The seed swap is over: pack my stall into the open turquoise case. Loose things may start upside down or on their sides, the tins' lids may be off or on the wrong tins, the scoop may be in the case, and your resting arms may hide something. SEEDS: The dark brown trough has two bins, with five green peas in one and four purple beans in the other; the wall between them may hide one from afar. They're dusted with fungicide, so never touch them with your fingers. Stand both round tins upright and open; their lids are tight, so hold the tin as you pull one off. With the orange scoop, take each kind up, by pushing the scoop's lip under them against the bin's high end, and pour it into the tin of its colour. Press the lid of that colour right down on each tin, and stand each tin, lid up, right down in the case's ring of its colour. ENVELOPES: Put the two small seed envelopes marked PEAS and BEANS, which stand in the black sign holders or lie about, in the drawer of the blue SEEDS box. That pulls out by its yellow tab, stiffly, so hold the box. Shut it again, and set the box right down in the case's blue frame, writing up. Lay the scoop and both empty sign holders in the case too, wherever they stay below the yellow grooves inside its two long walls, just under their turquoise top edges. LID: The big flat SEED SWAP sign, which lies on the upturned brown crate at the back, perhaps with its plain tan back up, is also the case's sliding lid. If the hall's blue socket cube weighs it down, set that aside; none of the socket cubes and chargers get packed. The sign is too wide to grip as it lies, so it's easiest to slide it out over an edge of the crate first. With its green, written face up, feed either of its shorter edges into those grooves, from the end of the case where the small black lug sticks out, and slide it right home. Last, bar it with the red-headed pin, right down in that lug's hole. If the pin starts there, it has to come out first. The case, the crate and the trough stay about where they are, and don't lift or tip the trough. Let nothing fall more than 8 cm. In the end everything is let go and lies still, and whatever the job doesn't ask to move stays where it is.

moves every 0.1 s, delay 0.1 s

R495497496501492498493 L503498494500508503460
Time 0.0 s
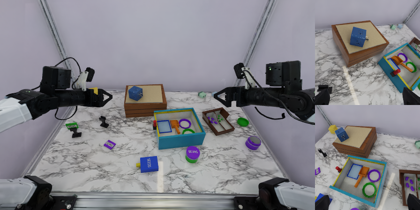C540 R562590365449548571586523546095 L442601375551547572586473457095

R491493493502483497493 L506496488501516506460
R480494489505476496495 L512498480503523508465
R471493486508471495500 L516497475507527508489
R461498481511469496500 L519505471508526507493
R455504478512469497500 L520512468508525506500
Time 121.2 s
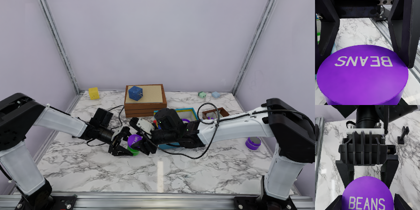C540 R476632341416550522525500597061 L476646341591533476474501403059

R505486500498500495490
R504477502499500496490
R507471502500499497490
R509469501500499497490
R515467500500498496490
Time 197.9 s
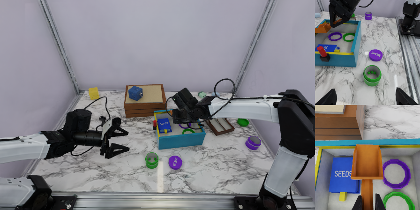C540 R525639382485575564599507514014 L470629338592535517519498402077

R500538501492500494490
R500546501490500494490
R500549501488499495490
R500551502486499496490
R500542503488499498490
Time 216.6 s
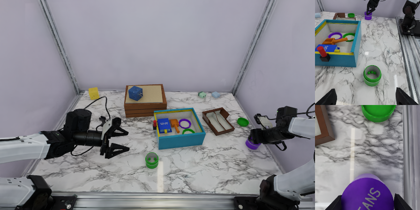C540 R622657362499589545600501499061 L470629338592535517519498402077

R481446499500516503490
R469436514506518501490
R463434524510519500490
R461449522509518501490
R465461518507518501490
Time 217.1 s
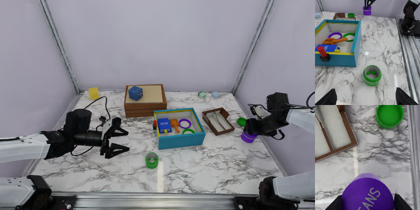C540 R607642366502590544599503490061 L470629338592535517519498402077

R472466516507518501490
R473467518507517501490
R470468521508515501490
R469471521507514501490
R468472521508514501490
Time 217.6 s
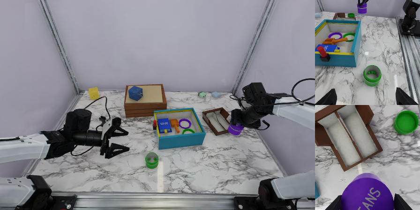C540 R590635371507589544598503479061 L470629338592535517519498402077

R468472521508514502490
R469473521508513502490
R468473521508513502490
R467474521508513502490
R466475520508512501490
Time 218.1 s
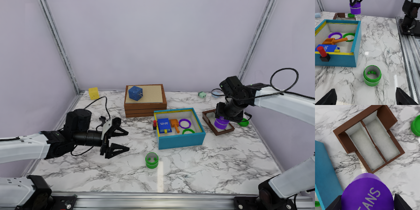C540 R574632377510589545596504471061 L470628338592535517519498402077

R466477520508512502490
R466477521508512502490
R467478521508512502490
R465479522508512502490
R465481521508513502490
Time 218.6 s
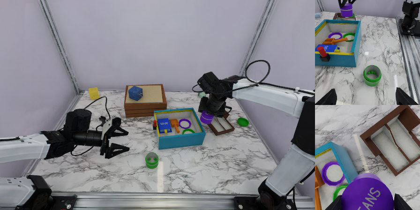C540 R559630383513588546593505465061 L470628338592535517519498402077

R465482521508513502490
R479483515508511502490
R483487514508511502490
R487489513508512502490
R484489516509512503490
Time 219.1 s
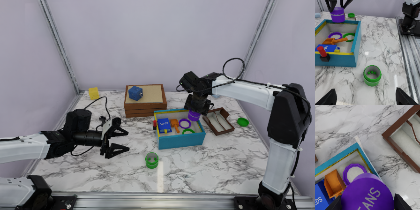C540 R547632388516587546590507456061 L470628338592535517519498402077

R482491515509511503490
R487490512508510503490
R492485512508508502490
R498485511508507502490
R501486509507505501490
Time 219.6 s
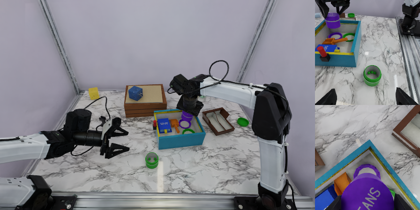C540 R540635391518587547586509450061 L470628338592535517519498402077

R502489507507504501490
R502491507507504500490
R502494507507504500490
R502496507506503500490
R502495507506503500490
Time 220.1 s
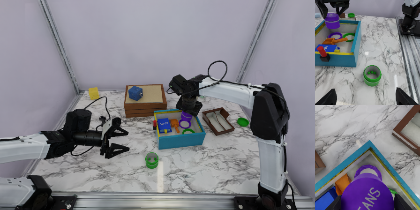C540 R540636391519586547585510448061 L470628338592535517519498402077

R503493507506503500490
R503492507506503500490
R503491506506502500490
R503490506506502500490
R503491505505502500490
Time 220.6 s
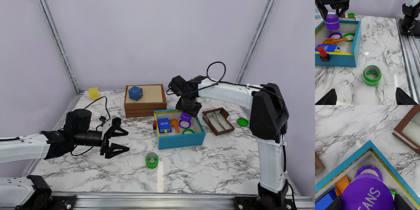C540 R540637391519586548585510448061 L470628338592535517519498402077

R502491504504502501490
R501491503503501501490
R501492501
R501493500
R500494500
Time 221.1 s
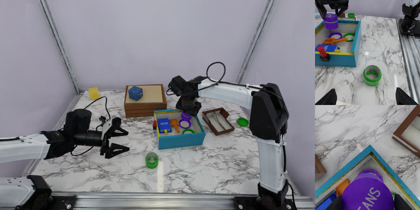C540 R540636393521584550584511447061 L470628338592535517519498402077

R500494500
R500494500
R500494500
R500495500
R500497500
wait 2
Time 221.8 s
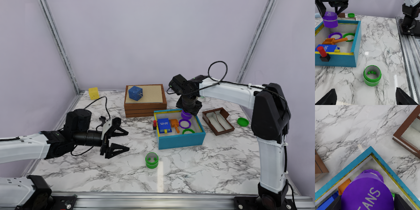C540 R540635393520584551584512447061 L470628338592535517519498402077

hold
R499507500499500499490
R499512500498500498490
R498523501496500497490
R497533502494500495490
R497544503492500493490
R496552504490500492490
R496547504492500493490
R495536504494500495490
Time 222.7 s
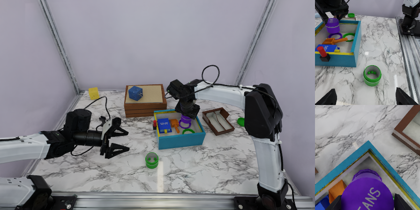C540 R540645393525586545584503446061 L470628338592535517519498402077

R495526504496500497490
R495522505497500497490
R495519504497500498490
R496517503497500498490
R497515503
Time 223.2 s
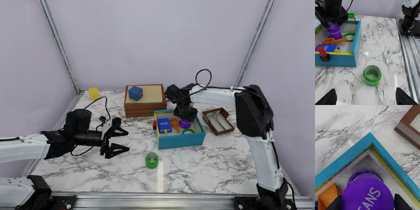C540 R540649393527586543584500446061 L470628338592535517519498402077

R497513502
R497514502498500498518
R498514502498500498518
R498513501498500498515
R500510500
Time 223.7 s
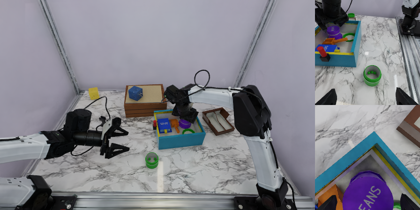C540 R539652394528587542584499446077 L470628338592535517519498402077

R500504499
hold
R499490496501499501500
R500481493502499502500
R498468489502498502500
R496456485502498502500
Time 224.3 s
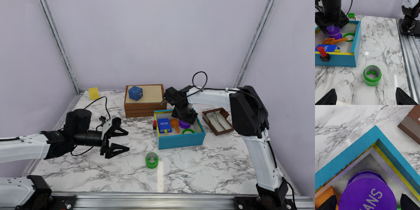C540 R539653393528587541585498447077 L470628338592535517519498402077

R510447476500497504500
R525443469499496506500
R542454469497496506500
R551470472495495505500
R552488480493495503500
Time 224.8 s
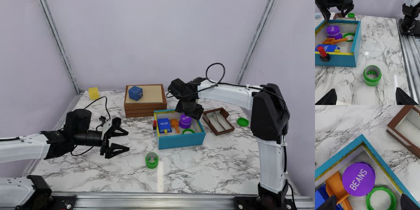C540 R546635386522587545586505449077 L470628338592535517519498402077

R550501486492494501512
R545504489493493502512
R543502491495492503508
R529499492497492504500
R530498494498492504500
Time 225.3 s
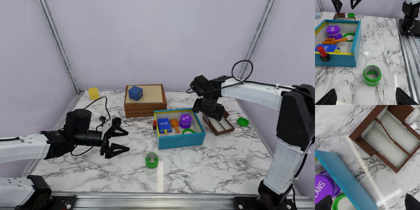C540 R566636383522590538586500449089 L470628338592535517519498402077

R531500496498493504500
R538504495497493503500
R531503495497494503500
R531503497498493503500
R531504498498492503500
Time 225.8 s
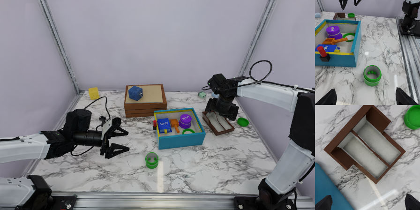C540 R581636384521591536587500451089 L470628338592535517519498402077

R537507498497492504500
R530504498498493503500
R529505499499493504500
R528506500499492504500
R534508501498493504500
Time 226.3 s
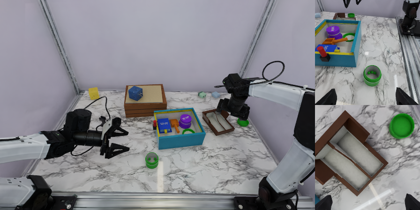C540 R593639385519592533588499452089 L470628338592535517519498402077

R529506500499494503500
R528508502498494503500
R526512504498493504500
R532517506497493504500
R527516506497495504500
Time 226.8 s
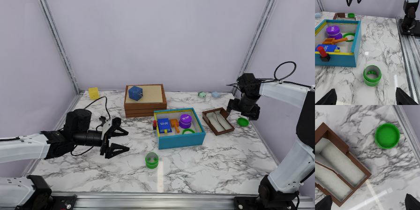C540 R610641386519594530587498451089 L470628338592535517519498402077

R525516511497494504500
R523514516498493504500
R526513521499493505500
R523511517500495504500
R516511517500495504500
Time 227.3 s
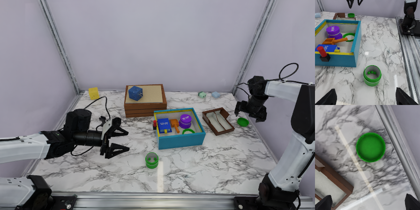C540 R621647390517596524587497452089 L470628338592535517519498402077

R508510518501494504500
R503509521501494504500
R504510518500495504500
R503508514500496504500
R503506511501496504500
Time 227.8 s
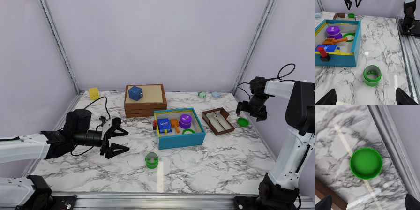C540 R624652396516596523589496454089 L470628338592535517519498402077

R502505508501496504500
R502505508501497504500
R502505509501497504500
R502505509500497504500
R500504506501497504500
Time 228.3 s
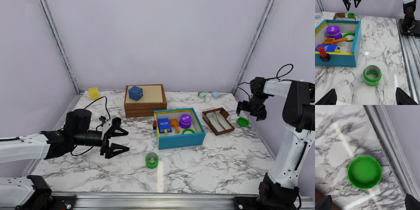C540 R627654399516596522589496454089 L470628338592535517519498402077

R498502504501497504500
R497501500500497504500
R497501501501497504500
R497501500500497504500
R497501500500497504500
R498501500500497504500
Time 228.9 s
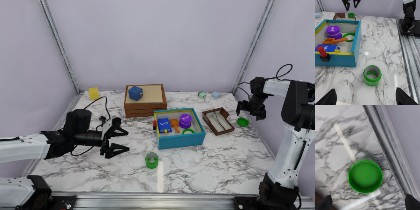C540 R627654399514596523589497455089 L470628338592535517519498402077

R498501500500498503500
R498501500
R498501499
hold
hold
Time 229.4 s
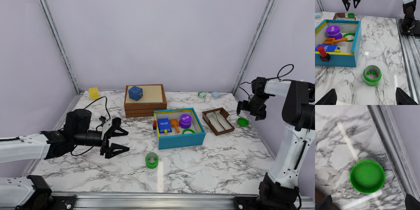C540 R626654399511597524590500457089 L470628338592535517519498402077

hold
R502509502500500499489
R503517505501501499489
R504522508501501499492
R504523509
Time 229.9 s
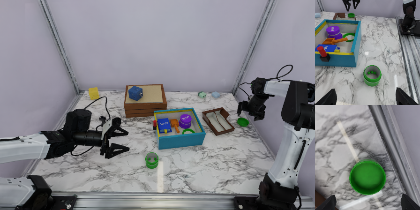C540 R626657400511597523590500457079 L470628338592535517519498402077

R503521506
R502517504
R502515502
R502516500
R501518499499500500500
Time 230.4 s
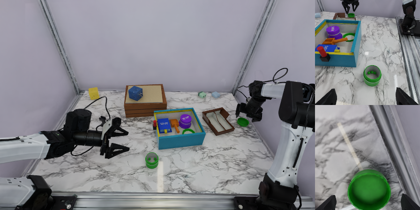C540 R627661402511596524590500457079 L470628338592535517519498402077

R501519498
R501517498
R501512498
R501508498
R501507498
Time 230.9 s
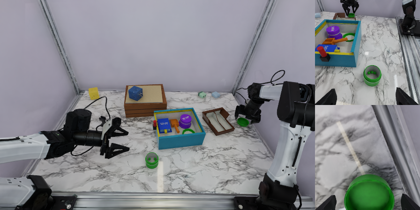C540 R627664403511597523590500457079 L470628338592535517519498402077

R501507497
R501507497
R500507497
R500504498
hold
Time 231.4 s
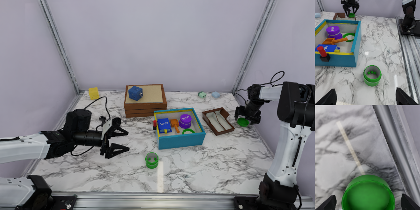C540 R627666402511597523590500457079 L470628338592535517519498402077

hold
hold
hold
hold
R500500499500500500471 L505487504502502496512
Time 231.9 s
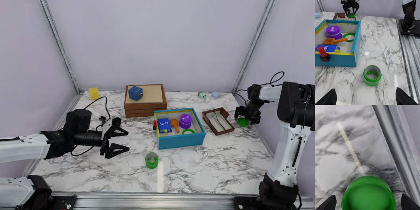C540 R627666402511597523590500457079 L470628338592535517519498402077

R500500499500500500471 L511473509503504492512
R500500499500500500482 L516460513505506488508
R500500500500500500490 L516457514505506487500
R500500500500500500490 L521459518505506486500
R500500500500500500490 L526465522504506487500
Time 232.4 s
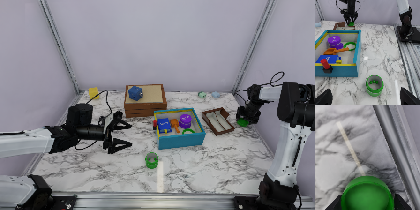C540 R627666402511597523590500457061 L475620342595526514514499401088

L530469526504506488500
R500500499 L533471529504506488500
R499500498499500500490 L535472528504506488500
R499501498 L534476526504505489500
R499492497 L537480523503505489500
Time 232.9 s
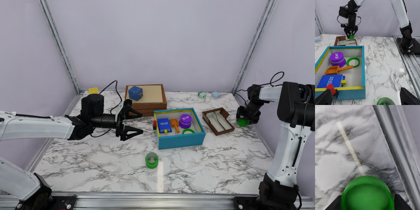C540 R627666402511597523590500457061 L487616354598517509510499400088

R499484495498501501490 L539482521503506489500
R499478494 L539483519502506489500
R496463495496501501490 L542485514502507489500
R493449497496501501490 L542486510502507489500
R492437501 L544487507502507489500
